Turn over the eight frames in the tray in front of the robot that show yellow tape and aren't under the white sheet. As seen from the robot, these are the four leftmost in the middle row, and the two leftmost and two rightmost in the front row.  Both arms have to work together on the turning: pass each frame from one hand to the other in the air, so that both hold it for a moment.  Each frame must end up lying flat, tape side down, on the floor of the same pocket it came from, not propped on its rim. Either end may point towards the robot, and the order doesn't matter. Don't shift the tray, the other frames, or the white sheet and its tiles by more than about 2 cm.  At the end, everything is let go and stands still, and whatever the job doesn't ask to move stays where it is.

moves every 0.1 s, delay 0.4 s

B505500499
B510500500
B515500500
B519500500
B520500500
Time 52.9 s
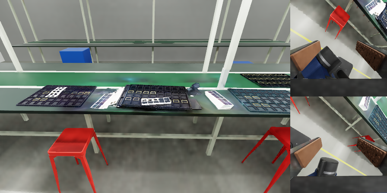C529 R628588308501582558581466547076 L369591312503585553581467548076 E500530

B520501500
B520501500
B519501500
B519501500
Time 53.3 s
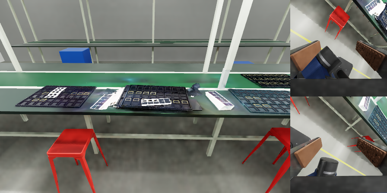C529 R625591313500582558580465548076 L367593313503585553581467549076 E500530

B519501500
B520501500
B520501500
B520501500
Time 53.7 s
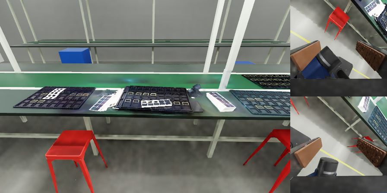C530 R631586313500582558580465549076 L373588312503585553581467549076 E500530

B520502500
B520502500
B520502500
B520502500
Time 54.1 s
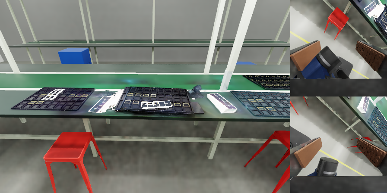C530 R626590311500582558580466549076 L368592310502585553580467549076 E500530

B520502500
B519502500
B519501500
B519501500
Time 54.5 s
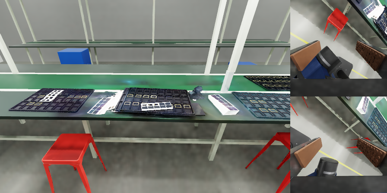C529 R626588312501582558581466548076 L368590312503585553581467549076 E500530

B520501500
B520502500
B520502500
B520502500
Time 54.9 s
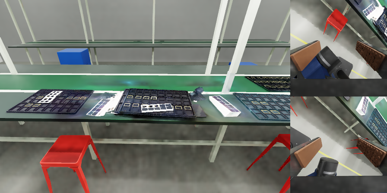C529 R628588309500582558580466549076 L370590308502585553580467549076 E500530

B520502500
B520501500
B519501500
B519501500
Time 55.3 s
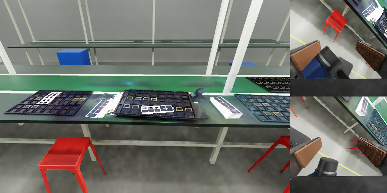C529 R627589310500582558580466549076 L369591308502585553580467549076 E500530

B519502500
B520502500
B520502500
B520502500
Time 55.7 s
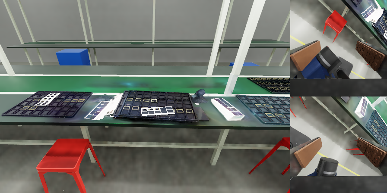C530 R628589311501582558581466548076 L370591312503585553581467548076 E500530

B520502500
B520502500
B520502500
B520501500
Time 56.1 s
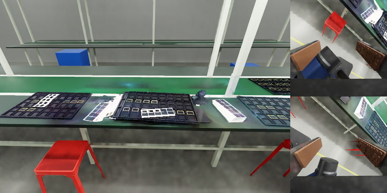C529 R632588314500582558580466549076 L374590311502585553580467550076 E500530

B519501500
B519501500
B519502500
B520502500
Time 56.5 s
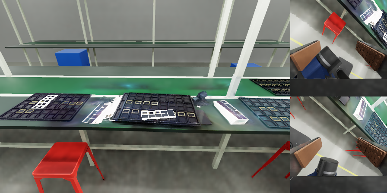C530 R627589312499582558579466550076 L369591307502585553580467551076 E500530

B520502500
B520502500
B520501500
B520501500
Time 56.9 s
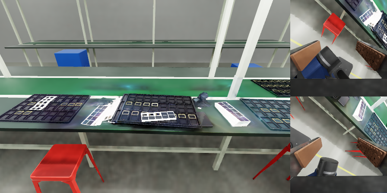C530 R630589315500582558580466549076 L372592314502585553580467549076 E500530

B519501500
B519502500
B519502500
B520502500
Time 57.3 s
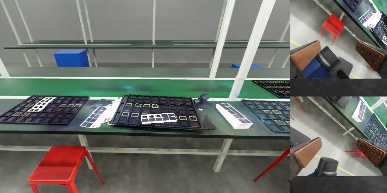C530 R628590311501582558581466547076 L369592313503585553581467548076 E500530

B520502500
B520502500
B520502500
B520502500
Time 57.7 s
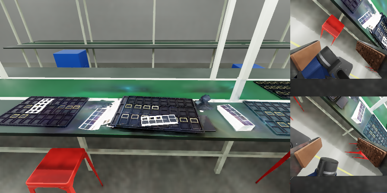C529 R627589312500582558580466549076 L369591309502585553580467550076 E500530

B520501500
B520501500
B519501500
B519502500
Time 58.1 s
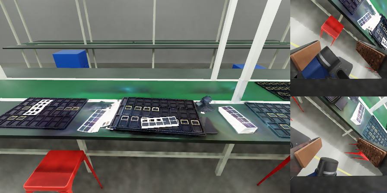C529 R627589307501582558581466548076 L369591308503585553581467549076 E500530

B519502500
B520502500
B520502500
B520501500
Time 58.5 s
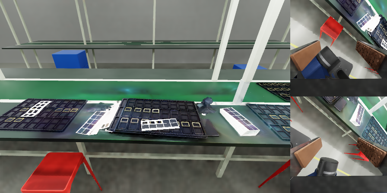C531 R626590311500582558580466549076 L368592310502585553580467549076 E500530

B520501500
B520501500
B520502500
B520502500
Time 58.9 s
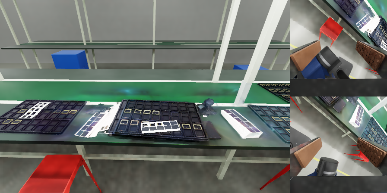C529 R624588311500582558580466549076 L366590310502585553580467549076 E500530

B519502500
B519502500
B519502500
B520502500
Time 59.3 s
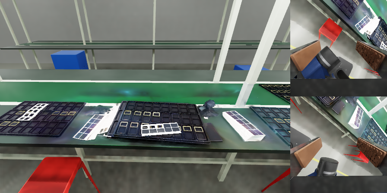C530 R627589310500582558580466549076 L369591309503585553581467549076 E500530

B520502500
B520501500
B520501500
B520501500
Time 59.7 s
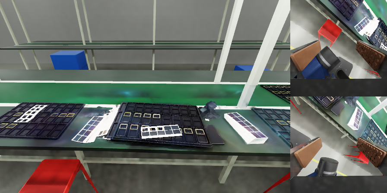C530 R628588313500582558580466549076 L369591312503585553581467549076 E500530

B519502500
B519502500
B519502500
B520502500
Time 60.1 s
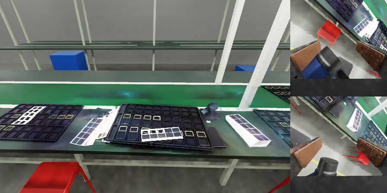C530 R626590311500582558580466549076 L368592308502585553580467550076 E500530

B520501500
B520501500
B520501500
B520502500
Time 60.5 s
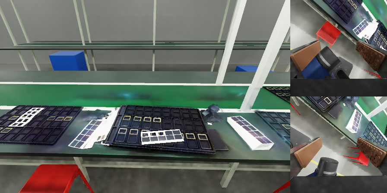C529 R626590309500582558580466548076 L368592309503585553581467549076 E500530

B520502500
B520502500
B519502500
B519502500
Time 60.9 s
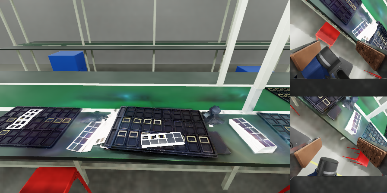C530 R628591308500582558580466548076 L370593308503585553581467549076 E500530

B519502500
B520501500
B520501500
B520501500
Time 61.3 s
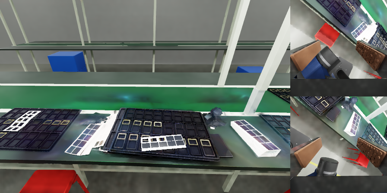C529 R627587314500582558580466549076 L368589312502585553580467550076 E500530

B520502500
B520502500
B520502500
B520502500
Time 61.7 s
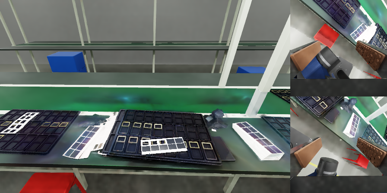C529 R627588311500582558581466548076 L369590311503585553581467549076 E500530

B519501500
B519501500
B519502500
B520502500
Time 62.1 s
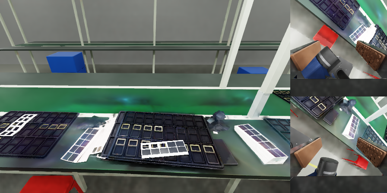C530 R629588311500582558580466549076 L371590310502585553580467549076 E500530

B520502500
B520502500
B520501500
B520501500
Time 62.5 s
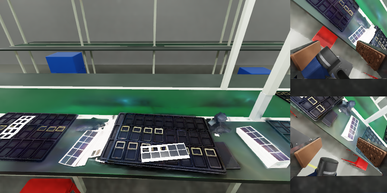C530 R625588313500582558580466549076 L367590311502585553580467549076 E500530

B520501500
B519502500
B519502500
B519502500
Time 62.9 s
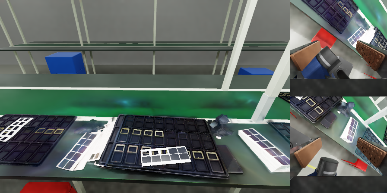C530 R626592311500582558580466549076 L368594310502585553580467549076 E500530

B520502500
B520502500
B520502500
B520501500
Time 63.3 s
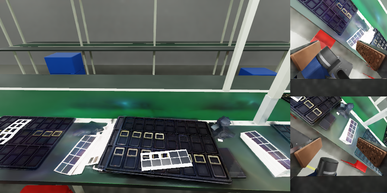C530 R628587311500582558580466549076 L370589310503585553581467549076 E500530

B520501500
B520501500
B520502500
B519502500
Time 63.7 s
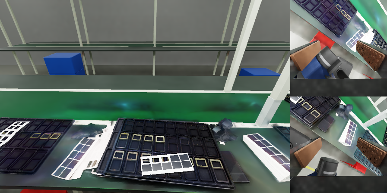C529 R627585309501582558581466548076 L368587310503585553581467548076 E500530

B519502500
B519502500
B520501500
B520501500
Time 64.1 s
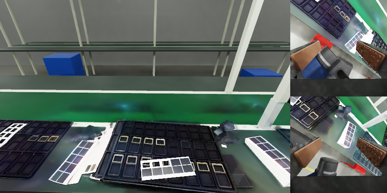C530 R628591307501582558581466547076 L370594310503585553581467548076 E500530

B520501500
B520502500
B520502500
B519502500
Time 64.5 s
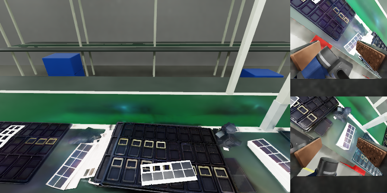C530 R623591312500582558580466548076 L365593312503585553581467549076 E500530

B519502500
B519502500
B520502500
B520502500
